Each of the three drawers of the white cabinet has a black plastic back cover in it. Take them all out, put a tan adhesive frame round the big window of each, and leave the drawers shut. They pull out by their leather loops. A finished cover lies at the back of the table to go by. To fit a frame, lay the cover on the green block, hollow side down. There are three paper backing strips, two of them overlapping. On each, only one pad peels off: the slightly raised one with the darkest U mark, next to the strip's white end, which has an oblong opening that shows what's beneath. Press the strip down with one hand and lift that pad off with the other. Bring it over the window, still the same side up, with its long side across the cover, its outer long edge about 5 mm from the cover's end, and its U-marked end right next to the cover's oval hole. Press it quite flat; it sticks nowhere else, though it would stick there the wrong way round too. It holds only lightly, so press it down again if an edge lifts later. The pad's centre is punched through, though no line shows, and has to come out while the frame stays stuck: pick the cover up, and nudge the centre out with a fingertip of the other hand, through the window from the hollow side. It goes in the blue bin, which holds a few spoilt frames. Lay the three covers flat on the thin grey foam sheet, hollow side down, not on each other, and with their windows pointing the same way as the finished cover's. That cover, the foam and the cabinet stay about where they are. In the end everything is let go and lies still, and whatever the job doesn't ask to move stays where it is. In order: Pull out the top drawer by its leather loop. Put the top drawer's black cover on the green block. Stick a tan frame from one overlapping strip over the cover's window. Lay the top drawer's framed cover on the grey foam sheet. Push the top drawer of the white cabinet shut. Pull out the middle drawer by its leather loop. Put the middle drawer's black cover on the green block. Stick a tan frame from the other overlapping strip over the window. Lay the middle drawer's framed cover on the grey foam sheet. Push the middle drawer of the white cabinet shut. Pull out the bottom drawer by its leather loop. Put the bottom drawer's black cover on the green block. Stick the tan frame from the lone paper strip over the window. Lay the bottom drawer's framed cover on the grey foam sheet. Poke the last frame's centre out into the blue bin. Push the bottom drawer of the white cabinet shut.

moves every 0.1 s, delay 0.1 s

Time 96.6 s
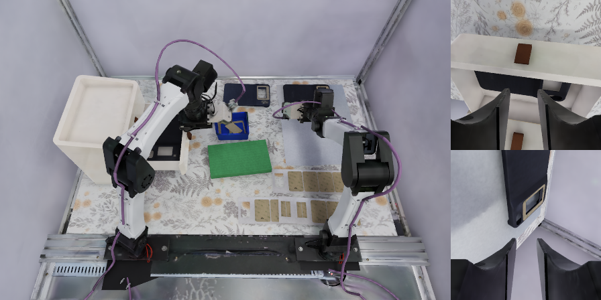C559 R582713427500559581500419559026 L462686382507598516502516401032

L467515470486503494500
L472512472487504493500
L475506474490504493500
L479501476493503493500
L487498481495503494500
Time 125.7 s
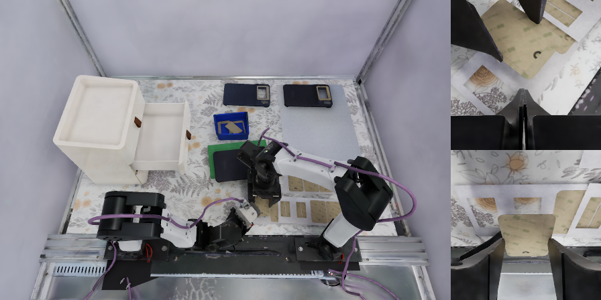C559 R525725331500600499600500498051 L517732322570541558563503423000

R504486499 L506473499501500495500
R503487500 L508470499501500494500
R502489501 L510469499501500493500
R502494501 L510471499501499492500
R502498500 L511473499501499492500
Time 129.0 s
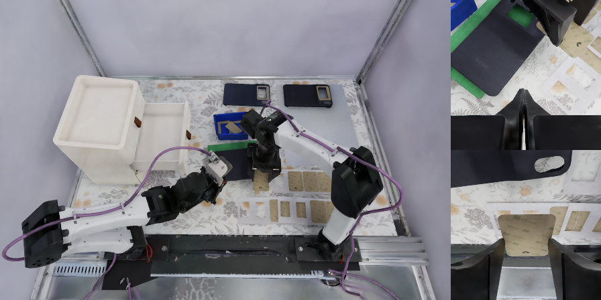C559 R524711350498600502600502497051 L496701344565542563569501428000

R506496525498492497500 L497513516492511510500
R506499526499491497500 L497512518492510510500
R505500536499490498500 L496509527492509509500
R505501528500492498500 L495509522493507508500
R505502525500493499500 L496508521492508507500
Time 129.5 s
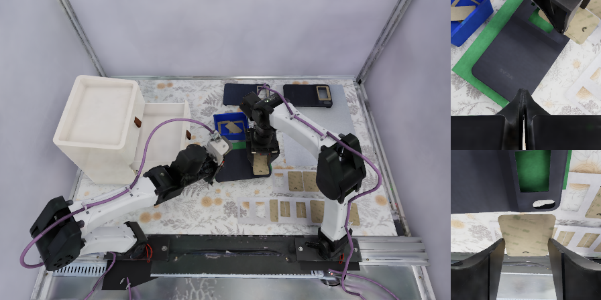C559 R524711364499600503600501505051 L493700357562550560567504426000

R505503520499493498500 L497509521491509507500
R502504525500492499500 L496507530490508508500
R503505519499494499500 L495509522491506506500
R504511509499496499500 L495510519491508507500
R503515501 L495511519490508507500
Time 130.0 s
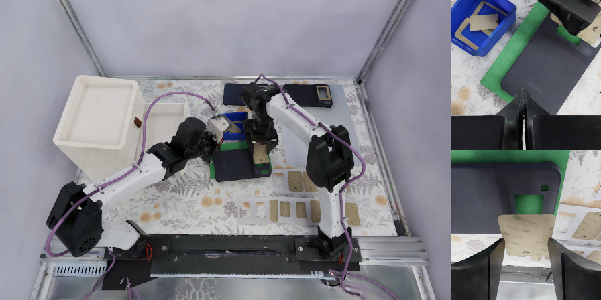C559 R525713374499600503599500512051 L491698371560556557566505425000

R501519499 L494508529490507507500
R501518498 L494510521491506506500
R501513498 L494512518490507506500
R500508500 L494512518489507506500
R501506499 L493509529489507506500
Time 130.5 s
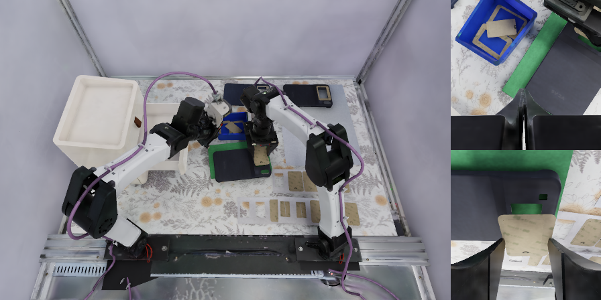C559 R525716375500600503599500514051 L489696383557562554564507424000

R502506498 L494511520490505505500
R502506497 L493513517489506505500
R502505497 L494513517488506505500
R501503498 L493510528488506505500
L492512520489505504500
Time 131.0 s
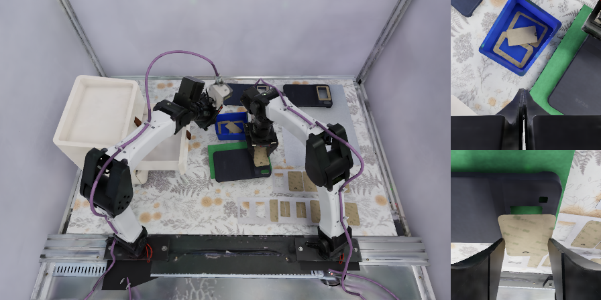C559 R526718374500600502599500514051 L486693400554567551563509423000

L491515516488505505500
L493516512487506505500
L495512518487506504500
L493514517488505504500
L493519503487504503500
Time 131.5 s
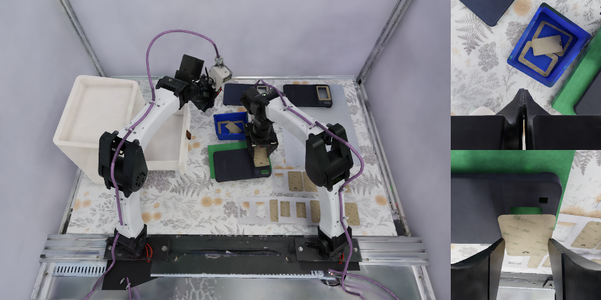C559 R526718374500600503599500514051 L484691412551571549561510422000

L495519497487504502500
L497518496488504502500
L498515501489504501500
L497516501490503500500
L496518499489503500500
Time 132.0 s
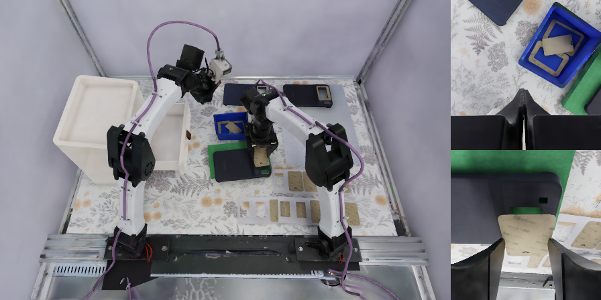C559 R526718374500600503599500514051 L482690417548574546560510421000

L496518497489503500500
L498516498489503500500
L498516498490504500500
L499517495490503500500
L499519492490503499500
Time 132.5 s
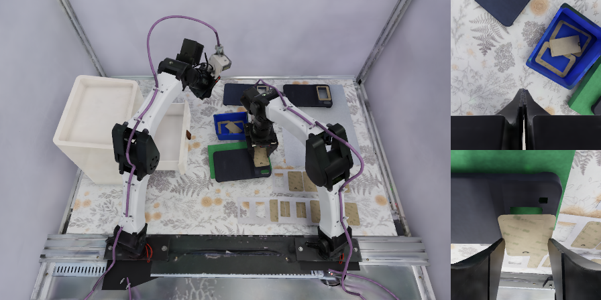C559 R526718374500600503599500514051 L481690421547576545560511421000

L499519490490503499500
L500518490491503498500
L500517491491503498500
L500517492491503498500
L500516493492502498500
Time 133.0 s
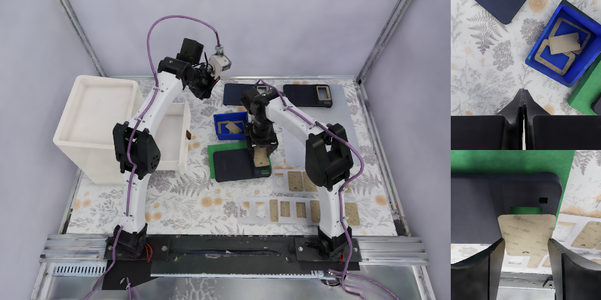C559 R526718374500600503599500514051 L481691420547577543559508420000

L501512494494502499500
L502504496497501499500
L502499497
L501498499
L501497500
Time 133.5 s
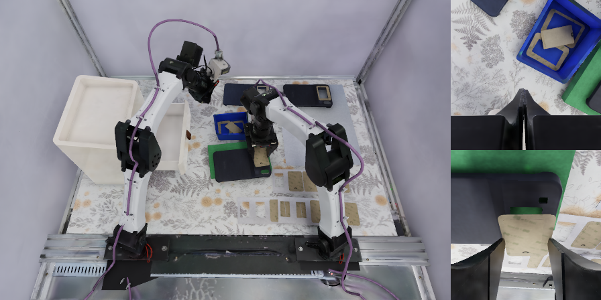C559 R526718374500600503599500514051 L481695418549579536558502418000

L501498500
L500498501
L500498501
L500498501
L500498501
L500498500
L500498501
L500498501
R501504500 L500498501
R502508500 L500498501
R502512501500501500500 L500498501
R500512504 L500498501
R498508506 L500498501
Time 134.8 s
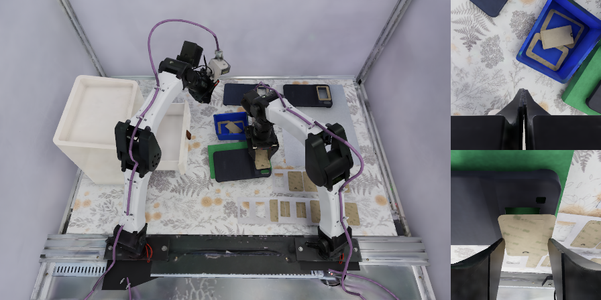C559 R527721373501600500599499513051 L481695418549579536558502418000

R497508506503501501500 L500498501
R498509505 L500498501
R498508504 L500498501
R499509502 L500498501
R499510500 L499498501
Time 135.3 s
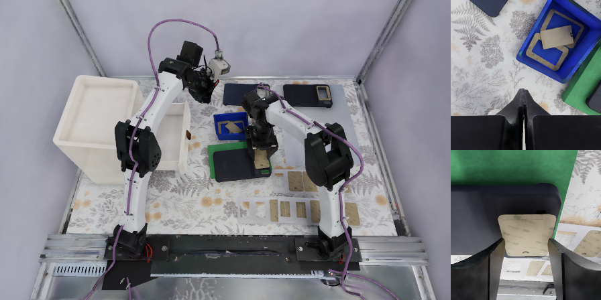C559 R527723375500600504599499513051 L481695418549579536558502418000

R500510498 L499498501
R499507499 L499498501
R498504501
R498504501
R498504501
R498504501
R499504501
R499504501
R499503501
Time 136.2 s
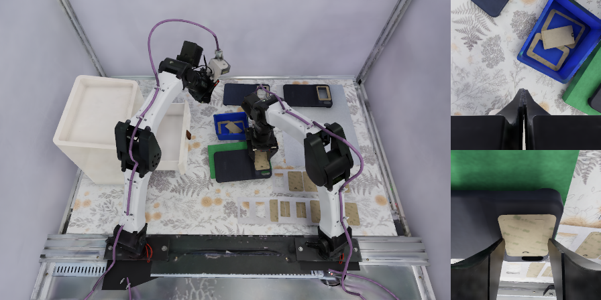C559 R527724374501600503599499513051 L481695419548579537558502419000

R498503501
R499502501
hold
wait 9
R499501501499500501514
R499501500499500501512
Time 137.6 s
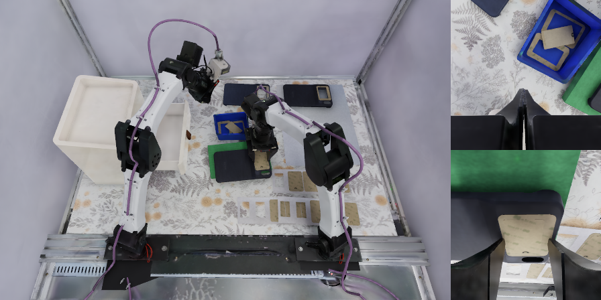C559 R527725374501600503599499513052 L481695419548579537558502419000

R499501500500500501510
R496501501
R496501502
R496501501
R497495503
R497489503
R498484504
R498478505
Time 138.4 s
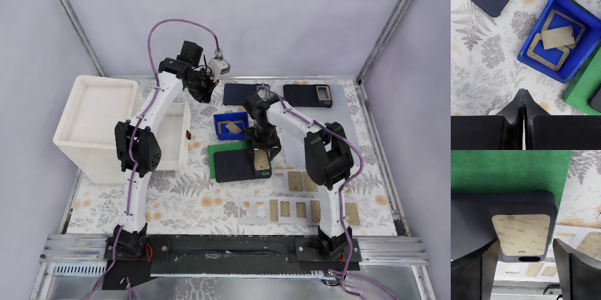C559 R528725374501600501599499511062 L481695419548579537558502419000

R499478505
R501480500
R504483495
R505486493
R505485493
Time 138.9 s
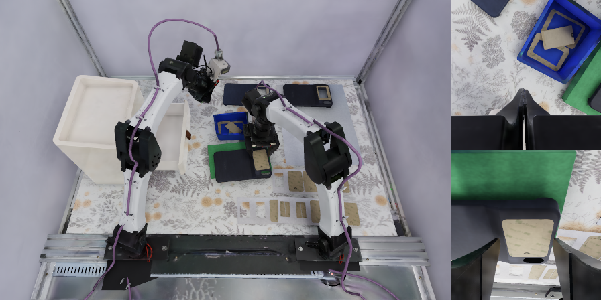C559 R526723377499600504599501511062 L481695419548579537558503419000

R505485493
R505486494498499499477
R504488496499500499477
R503490497500500500483
R502493499
R501494500
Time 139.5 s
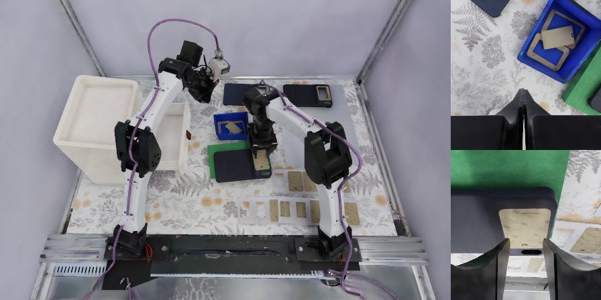C559 R527721376501600502599499511040 L481695419548579537558503419000

R500495501
R499496501
R499505501
R499514501
R500521500
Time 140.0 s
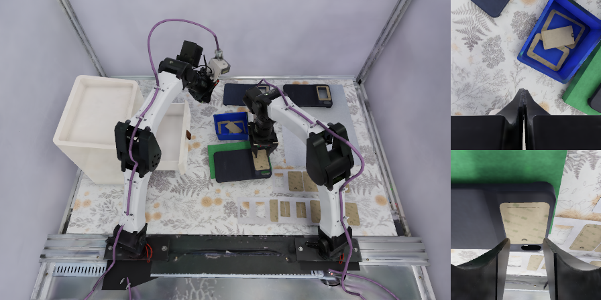C559 R527719376500600503599500511040 L481695419548579537558503419000

R501527500
R500522501
R499517502
R498513503
R499512502
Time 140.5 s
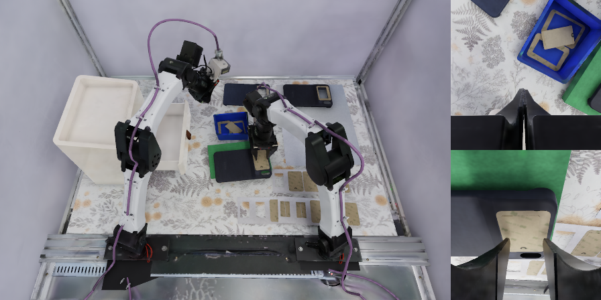C559 R527723375500600503599500511040 L481695419548579537558503419000

R500512500
R501512500
R501511499
R500509500
R500497500
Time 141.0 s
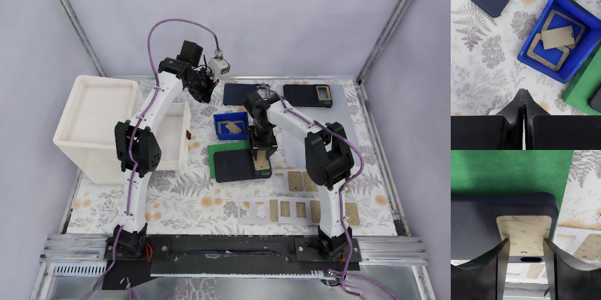C559 R527724375499600504599500511040 L481695419548579537558503419000

R500485500
R500472500
R500460501
R501467499
R503479495497500498500
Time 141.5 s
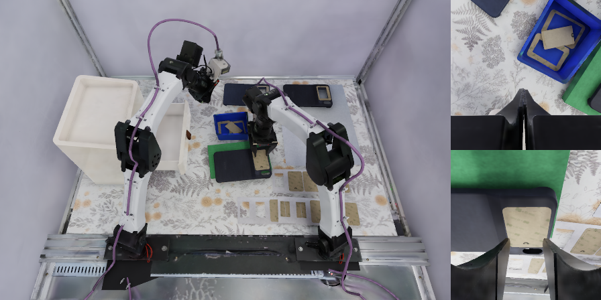C559 R526718377498600505599501512040 L481695419548579537558503419000

R504490492496500498500
R504493493497500498500
R502494496
R501494498
R500494499
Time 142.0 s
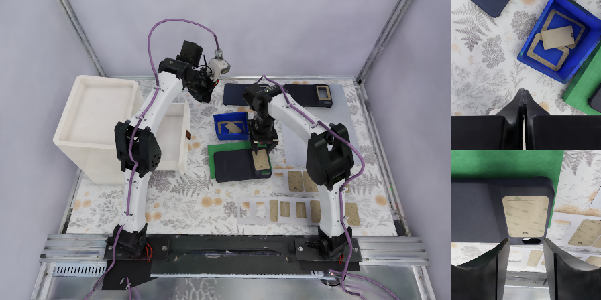C559 R527715376500600503599500512040 L481695419548579537558503419000

R500495500
R501498500
hold
hold
hold
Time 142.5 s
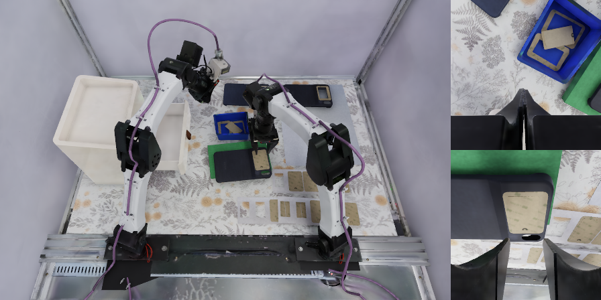C559 R527714376500600503599500512040 L481695419548579537558503419000

hold
R499501498501497498500
R498501496503495497500
R497501492506490494500
R495501488509486491500
R494499485513482489500
R493495489517481490500
R493492492520480490500
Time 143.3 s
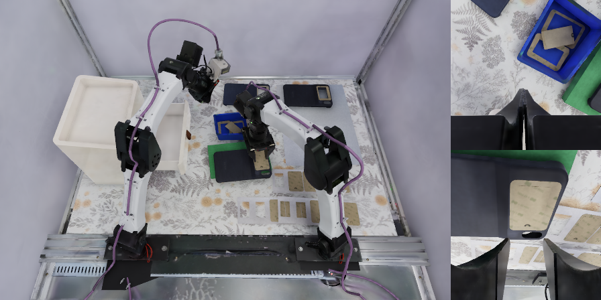C559 R525716370508600506596491526040 L481695419548579537558503419000

R494493495520480489500
R494494496520480489500
R494496496520480488500
R494496496520480488500
R494494496521480489500
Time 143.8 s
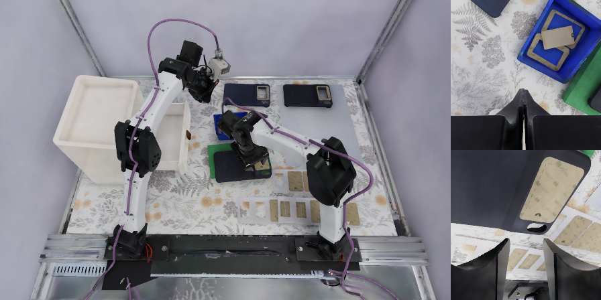C559 R521716363516595526584473548040 L481695419548579537558503419000

R493493497521480490500
R493492497521481490500
R492491498522481490500
R491491498522481490500
R492492497522480490500
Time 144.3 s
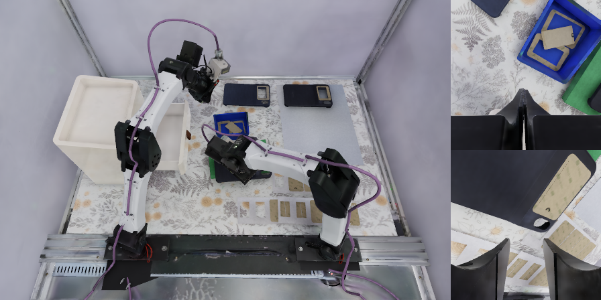C559 R518716357518587546563454562040 L481695419548579537558503419000

R491491497521481490500
R491490496522481490500
R490489496522481491500
R490490496522481491500
R490491496521481491500
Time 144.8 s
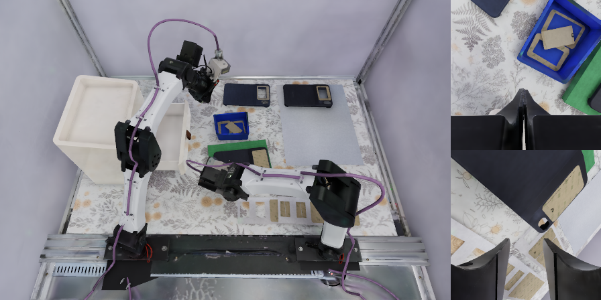C559 R515717350514573566534434566040 L481695419548579537558503419000

R490494498522481492500
R491497499522481492500
R493503502521482493500
R492503506519485495500
R491502508517487498500
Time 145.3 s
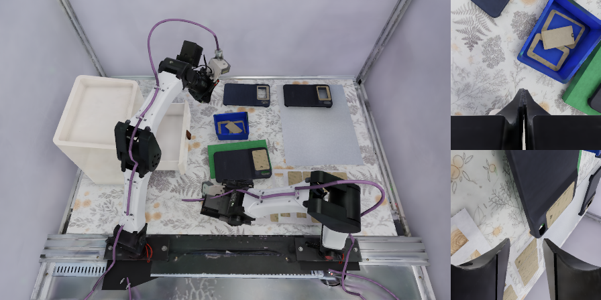C559 R514722346504560580506420560040 L481695419548579537558503419000

R491499508514491501500
R492499506513493501500
R493499505511495502500
R495500505511495501500
R497503504510496500500
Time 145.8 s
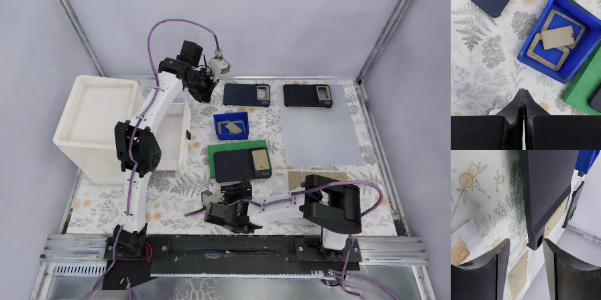C559 R511724347496554584498416554040 L481695419548579537558503419000

R499505504510496499500
R498504503509497499500
R499501503508498500500
R499498503507500502500
R500496502506501502500
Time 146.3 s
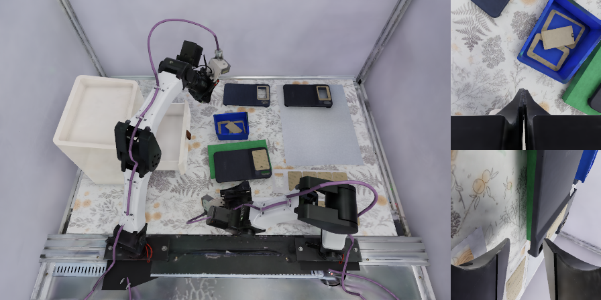C559 R511727348493550586493414550040 L481695419548579537558503419000

R502497502505501502500
R503497502505501501500
R503498501504501501500
R501498501503501501500
hold
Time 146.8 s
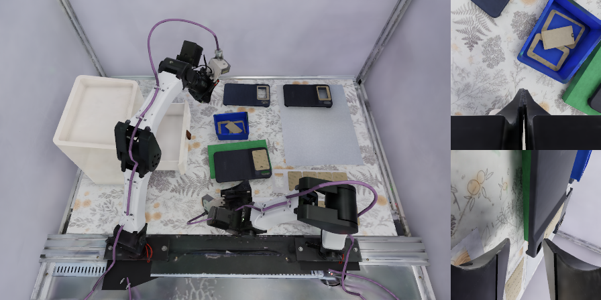C559 R511726348493547588494412547040 L481695419548579537558503419000

hold
hold
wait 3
R500502504
R500503510
R499504515
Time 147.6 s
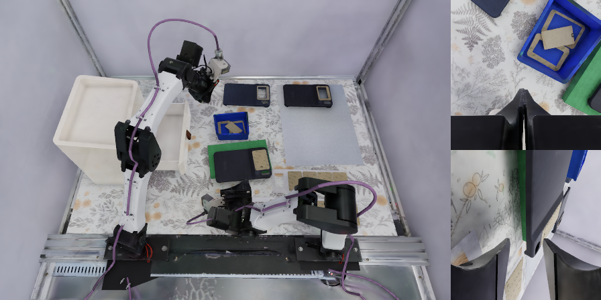C559 R511726349492545589495411545040 L481695419548579537558503419000

R498505518499501500500
R497504515
R495504513
R493503512
R492502513498499503500
